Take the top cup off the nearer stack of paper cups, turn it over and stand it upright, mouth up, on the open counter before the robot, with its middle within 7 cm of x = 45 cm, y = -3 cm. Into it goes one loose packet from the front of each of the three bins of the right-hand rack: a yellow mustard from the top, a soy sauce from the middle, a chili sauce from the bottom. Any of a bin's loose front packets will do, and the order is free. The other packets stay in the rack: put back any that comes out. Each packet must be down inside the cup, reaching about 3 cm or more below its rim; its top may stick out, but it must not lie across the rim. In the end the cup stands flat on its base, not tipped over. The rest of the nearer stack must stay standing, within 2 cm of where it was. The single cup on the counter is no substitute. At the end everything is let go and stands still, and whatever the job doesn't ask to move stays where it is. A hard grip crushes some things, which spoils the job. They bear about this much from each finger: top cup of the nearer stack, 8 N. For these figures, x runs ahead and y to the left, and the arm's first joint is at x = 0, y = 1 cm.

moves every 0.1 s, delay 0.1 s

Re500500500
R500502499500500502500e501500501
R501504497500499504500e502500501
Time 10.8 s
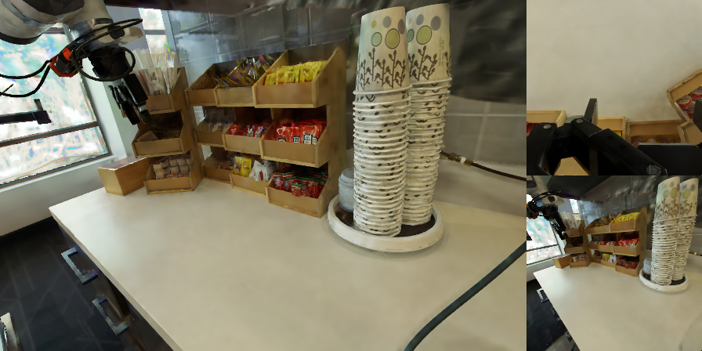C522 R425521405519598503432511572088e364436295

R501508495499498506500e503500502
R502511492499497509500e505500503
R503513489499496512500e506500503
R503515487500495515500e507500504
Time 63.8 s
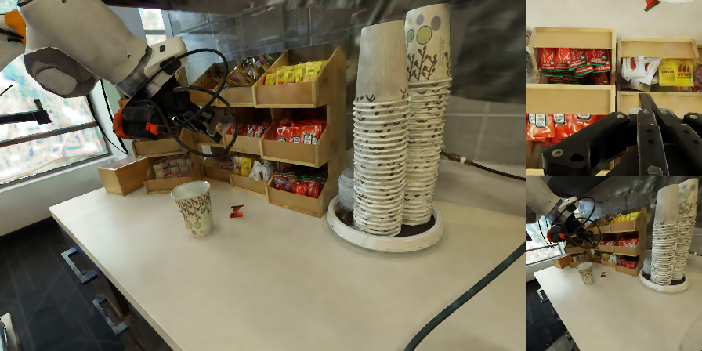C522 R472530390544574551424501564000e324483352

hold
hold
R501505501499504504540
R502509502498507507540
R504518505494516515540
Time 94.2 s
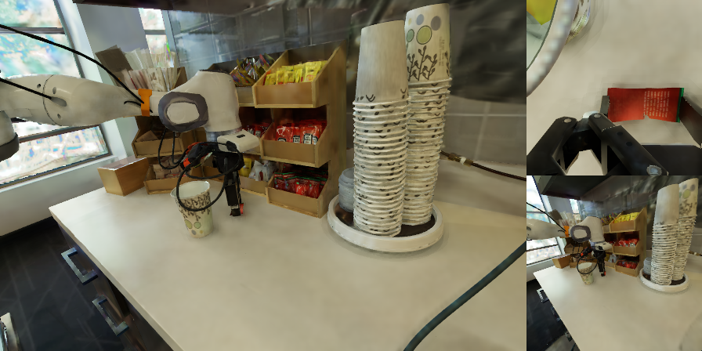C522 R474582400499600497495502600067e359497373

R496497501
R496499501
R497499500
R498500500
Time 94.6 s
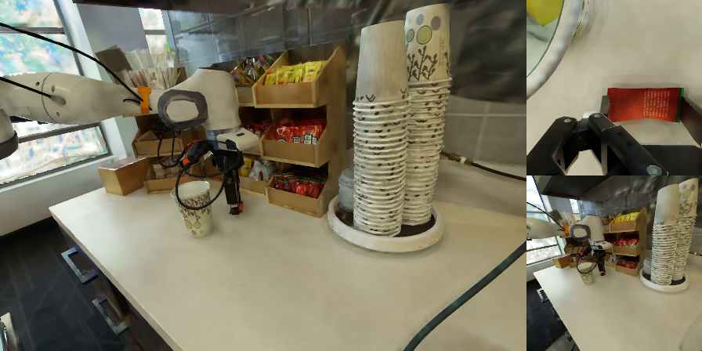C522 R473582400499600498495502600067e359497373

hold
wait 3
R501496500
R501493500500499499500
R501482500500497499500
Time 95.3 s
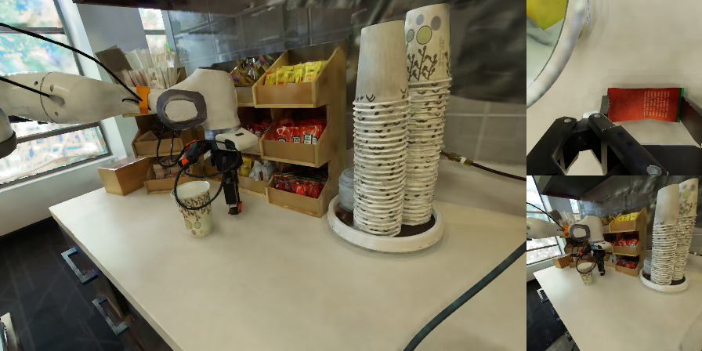C522 R473581400499600498495502600067e358496373

R500474501501495499500
R499466501501493498500
R499462501502491498500
R498458500503488496500
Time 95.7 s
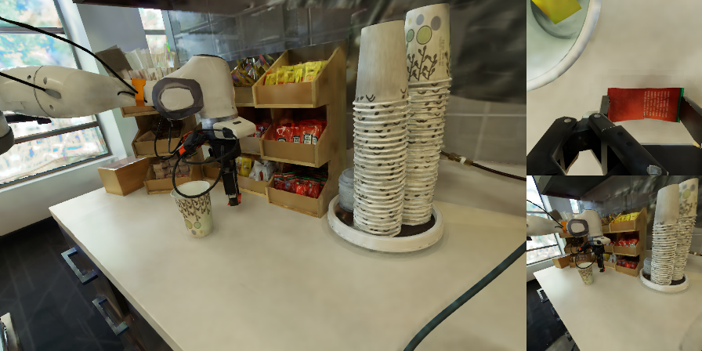C522 R473573400501600498492502600067e357494372

R497457499503486495500
R495455497505482491500
R494455495506478487500
R494456493507476482500
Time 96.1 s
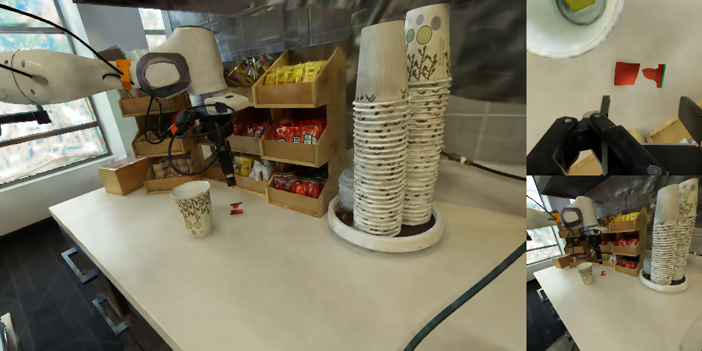C522 R472557400509600503476499597066e349489368

R495457493509474479500
R494461491511474476500
R493464489512475475500
R490473483515478473500
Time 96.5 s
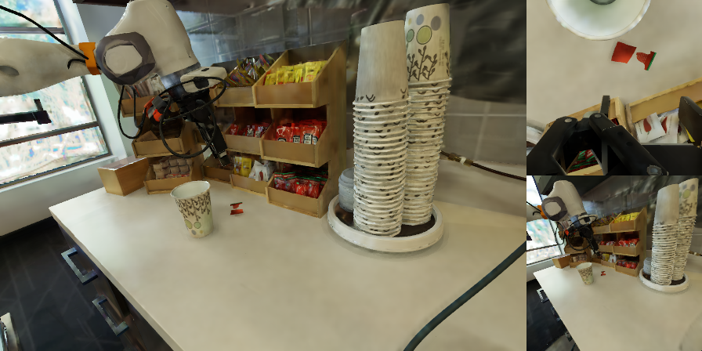C522 R470545399524596514456498590066e337486362

R487480477516481472500
R484487471518485471500
R481491466518488471500
R480492463518490470500
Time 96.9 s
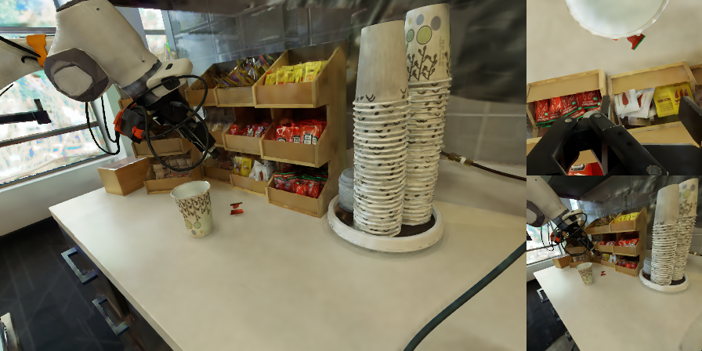C522 R464540395539584538438493578066e321486351

R480490461518491469500
R483489463516492471500
R486490465514494473500
R493490472510496478500e473525468
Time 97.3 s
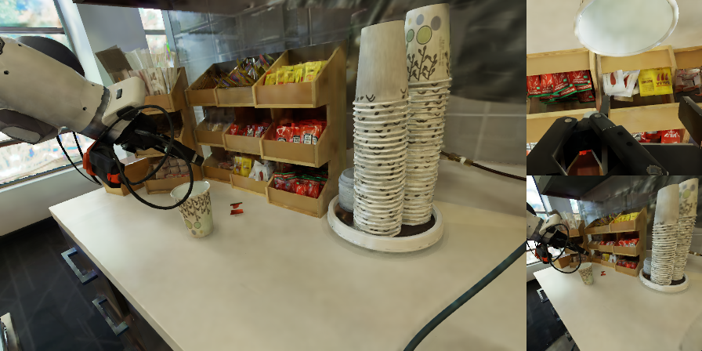C522 R456539388550562560428492569066e307490337

R498490478506498481500e482516476
R502491485503499487500
R505493491501501491500
R507494494499501493500
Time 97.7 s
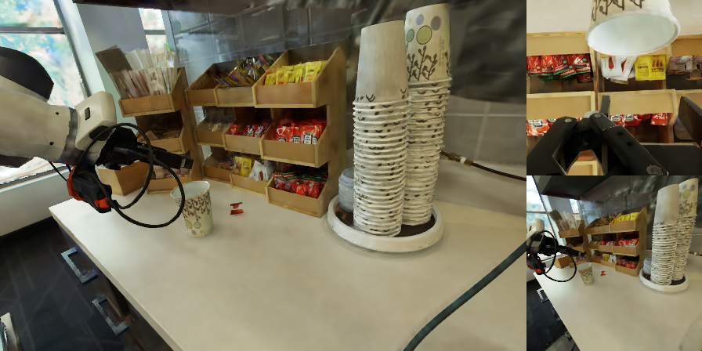C522 R452538382555550567424495565066e301494329

R508494496499502493500
R508494496499502494500
R508494496499502494500
R506496497499502495500
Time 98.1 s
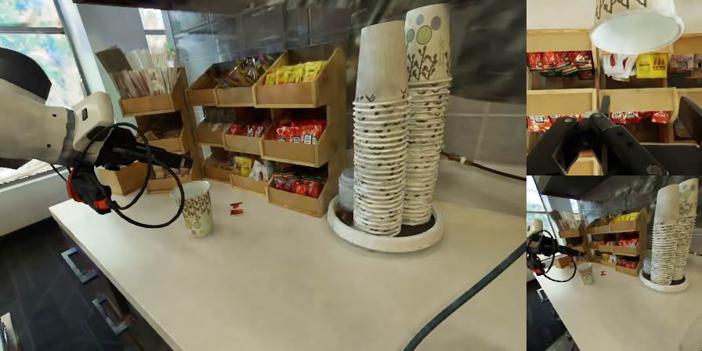C522 R453538382556549567425497566066e300494328

R504497498499501497500
R503498500
R502498501
hold
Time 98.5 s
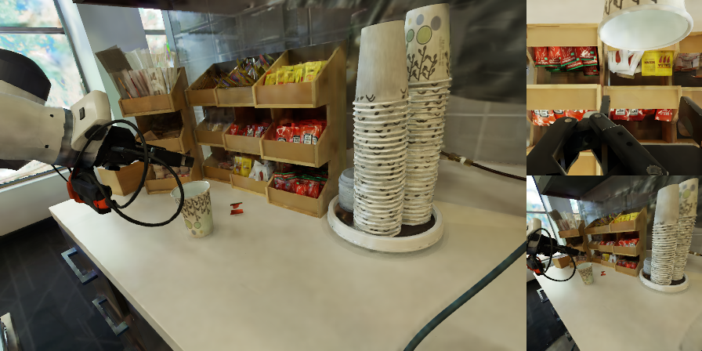C522 R454537381558547566425500566066e300495328

hold
hold
hold
hold
R504502504497503504460
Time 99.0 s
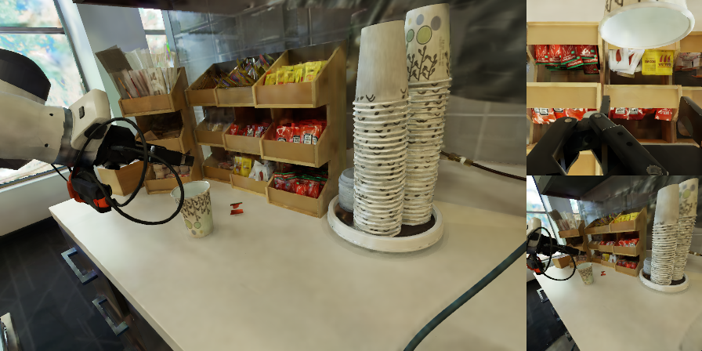C522 R454536381559547566425500566066e300495329

R507503507495505507460
R513506514488511517460
R519507521483515524466e537450528
R525505528480519530475e552440537
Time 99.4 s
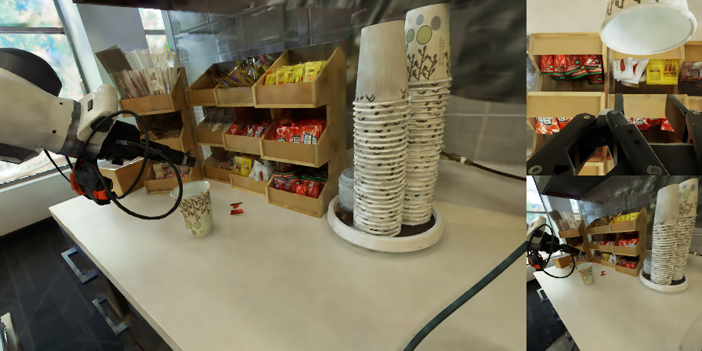C522 R456538382558557558429501570039e303494332

R530502533479521532485
R532503533480522534495
R531506533481522535500
R527518529485524534500
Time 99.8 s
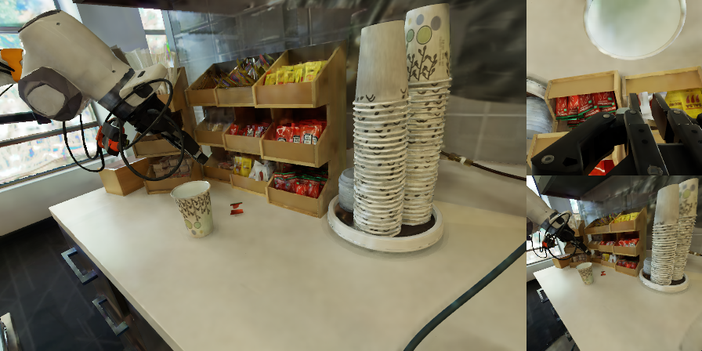C522 R463541392543587525447502585019e320483347

R523531526487525533500
R516543524489525531500
R511548522490524530500
R507545519492521525500
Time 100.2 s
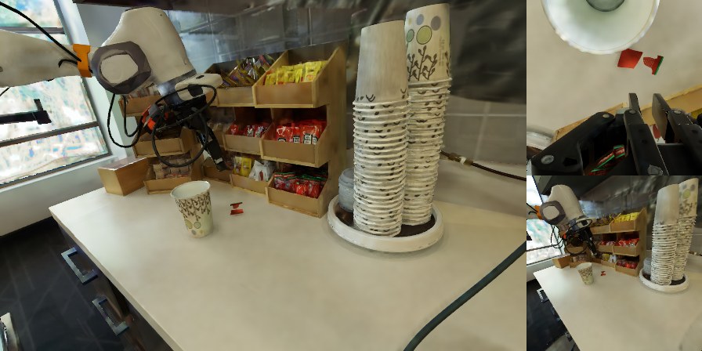C522 R470552398521597508466499594019e340479359

R504541516494518521500
R500533512496512514500
R496528508497508509500
R494518506498504505500
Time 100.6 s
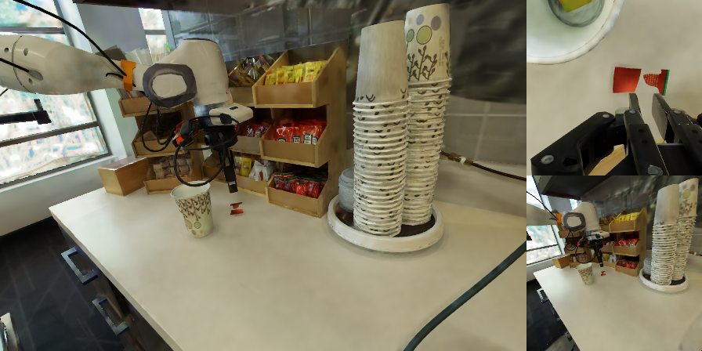C522 R474568401503600501482500598019e357481367

R492511506499503503500
R495502506
R497496505
R499493504
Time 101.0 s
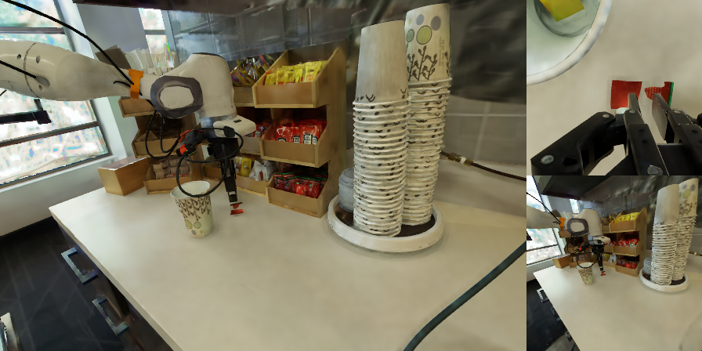C522 R472574402500600499484501599019e360483368

R499493504
R499492504
R499492504
R499493503
R499494501
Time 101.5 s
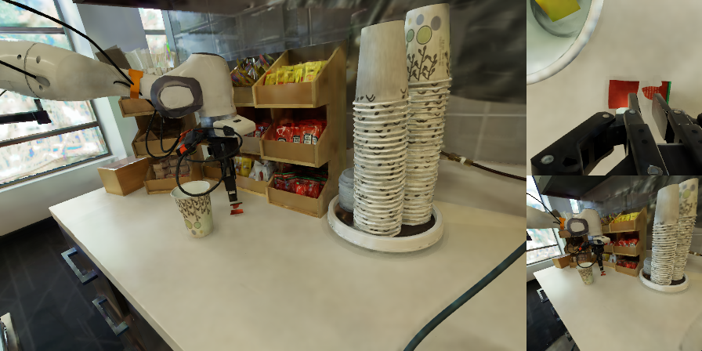C522 R472574402500600500485500599019e360483368

R498495500
R498497499
R498499499
R498500499
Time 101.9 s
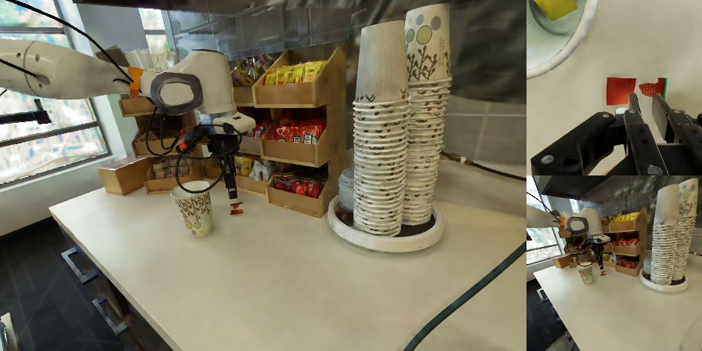C522 R472572403500600500485500599019e360483368

R498501499
hold
hold
hold
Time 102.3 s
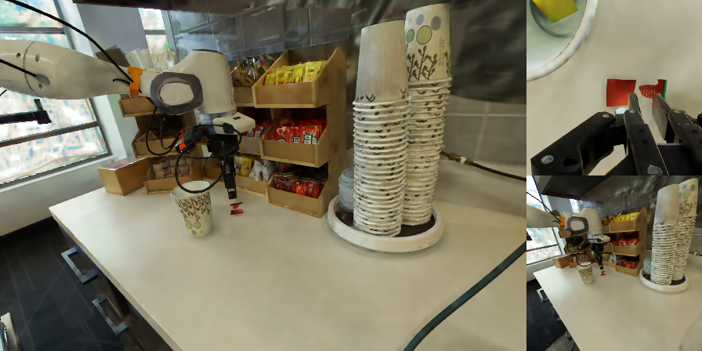C522 R472573403499600500485500599019e360483368

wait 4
R500503499
R501506499
R501509500
R501512500
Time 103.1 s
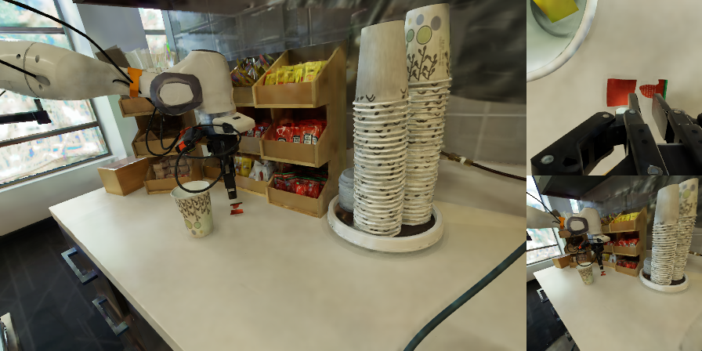C522 R472573403500600499485501599019e359483368

R501514501
R502515501
R503515501500501500500
R505515501
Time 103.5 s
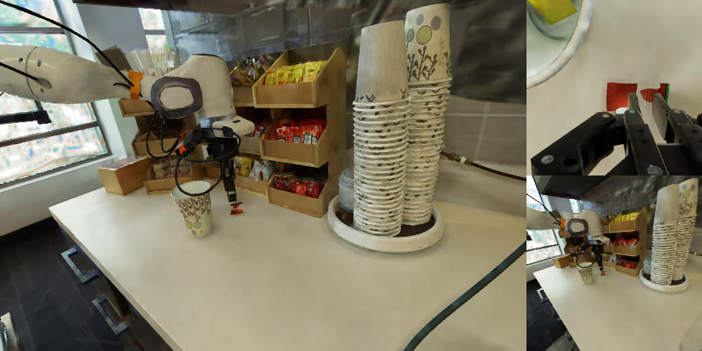C522 R471575403500600499486501599019e359485369

R506515502
R506514503
R506512503
R506510504
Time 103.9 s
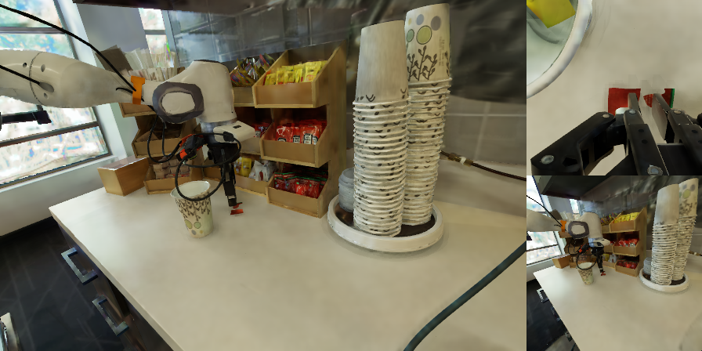C522 R471578402499600498486502599019e359486369

R506509504
R507509504
R507509504
R507509504
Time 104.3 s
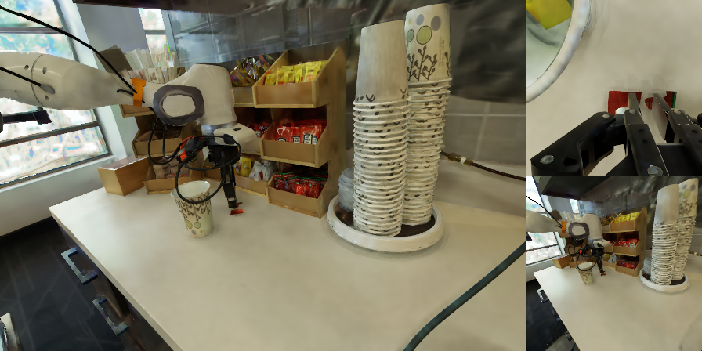C522 R471579402499600497487502599019e359487370

R507509504
R508509504
R508510504
R508510504
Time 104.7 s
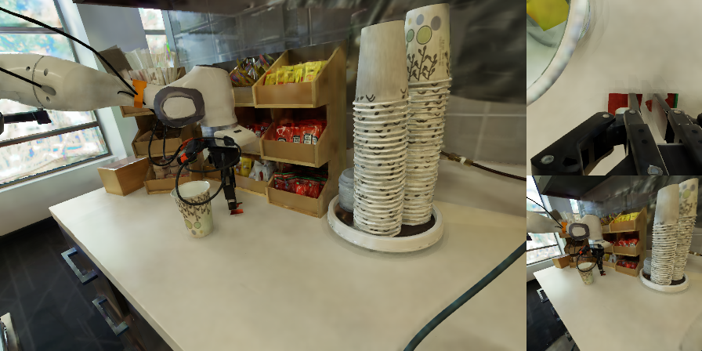C522 R471580402498600497487502599019e359488370

R508510504
R508509505
R508509505
R507511504
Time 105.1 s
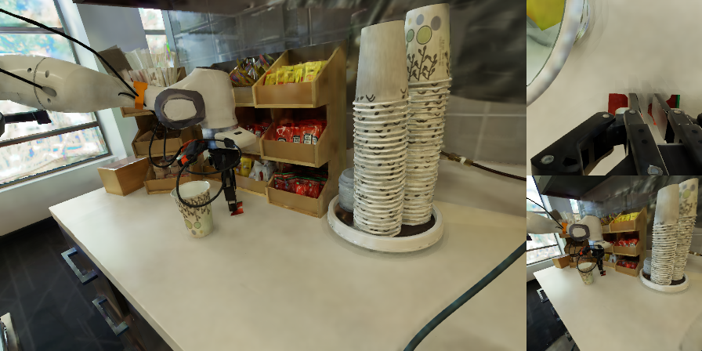C522 R471581402498600498487502599019e360488370

R507512504
R507512504
R500500500500500500500
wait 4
R500501500
hold
hold
R500501501
R500502502
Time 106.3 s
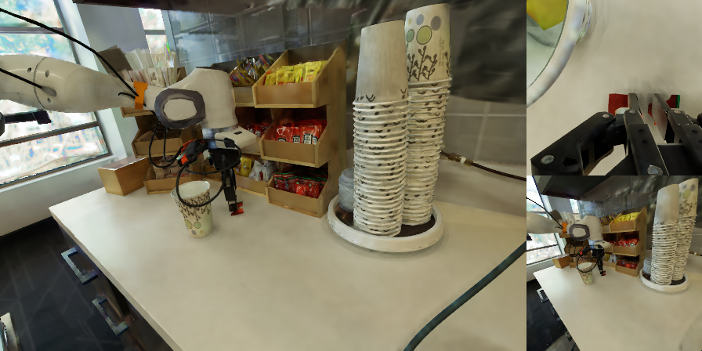C522 R471581402498600497487503599019e360488370

R500501502
hold
hold
R501511499
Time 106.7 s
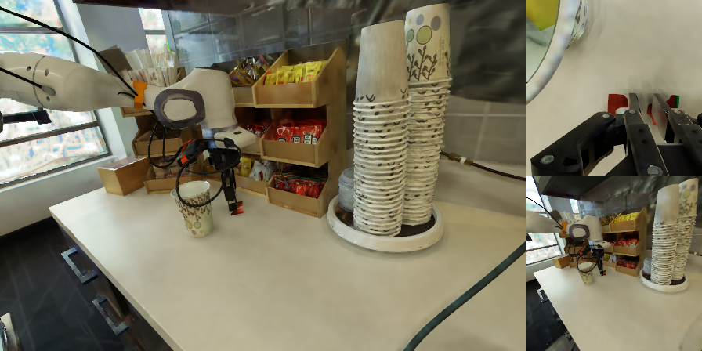C522 R471581402499600497487502599019e360487370

R501512499
R502512498
R502510497
R504510494500501500500
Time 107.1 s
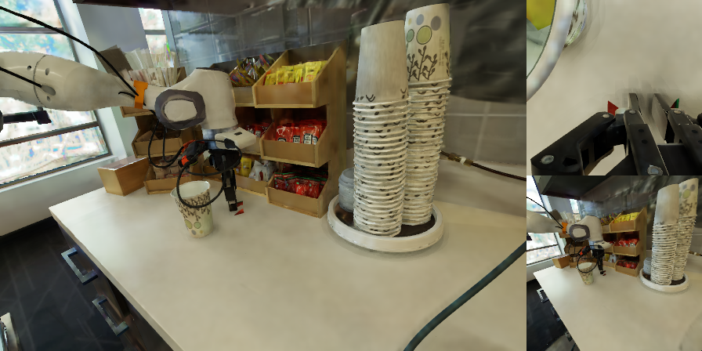C522 R471581402498600498487502599019e360486370

R506509491500502500500
R510509486500504500500
R512509483500505499500
R514509480500505499500
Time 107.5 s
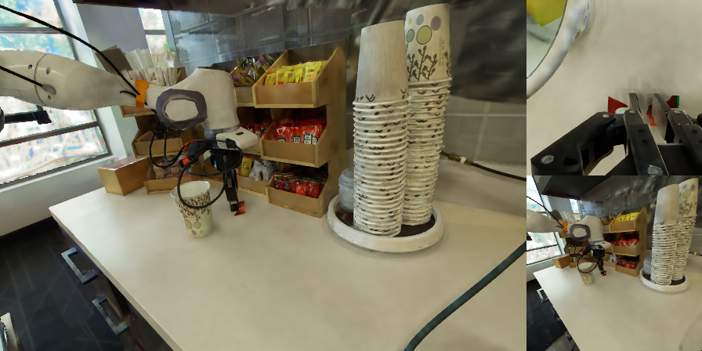C522 R473581401498600499490501599019e362486370

R514510479500505499500
R514511479500506499500
R515511478500506499500
R515510478500506499500
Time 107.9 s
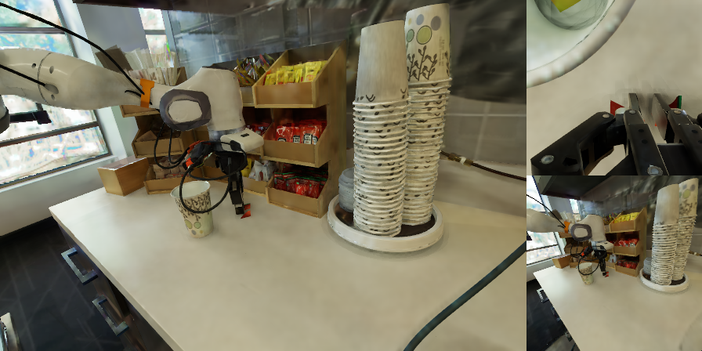C522 R477581397499600499494501600019e364486370

R515510477500506500500
R514510476500506499500
R512511475500507499500
R510510475499507499500
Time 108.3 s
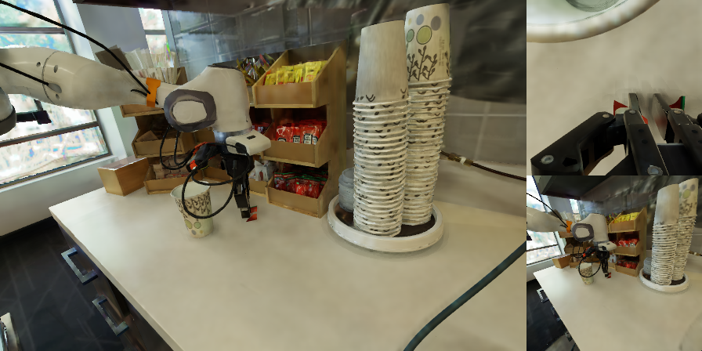C522 R481581391499600500499500600019e367485370

R508510474499507499500
R506509472499507500500
R505509470499507500500
R504508470499506500500
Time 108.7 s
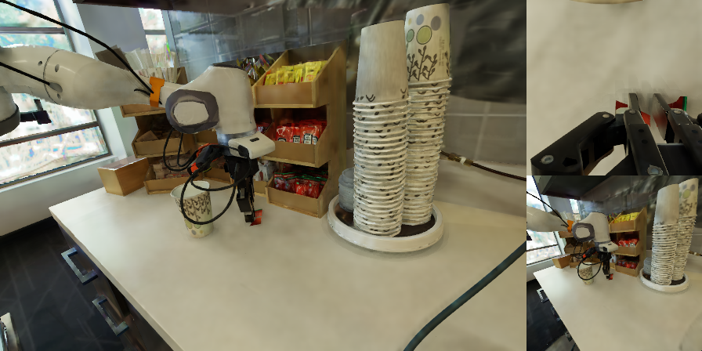C522 R484581386499600500506500600019e368485370

R503507472499506500500
R501507479499504500500
R501507481500504500500
R501507483500504499500
